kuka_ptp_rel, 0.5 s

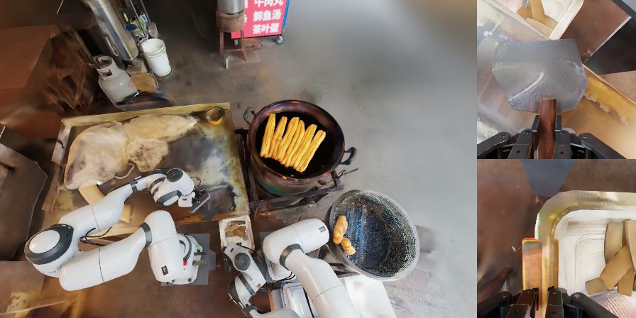R joints 17 -66 141 -160 128 135 -61, -22 -42 25, 13 2 -99, 98 12 13, 12. L joints -69 -70 101 -171 89 117 82, 246 181 184, -7 -15 -99, -66 75 -7, 20. Camera -80 -31 1335, 46 -1 -89, -3 -100 0

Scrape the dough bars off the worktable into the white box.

R: GRIP(0.0)
L: PTP_REL {A1 13.32, A2 -0.16, A3 2.09, A4 0.88, A5 -2.90, A6 1.49, A7 3.43}
L: GRIP(0.3)
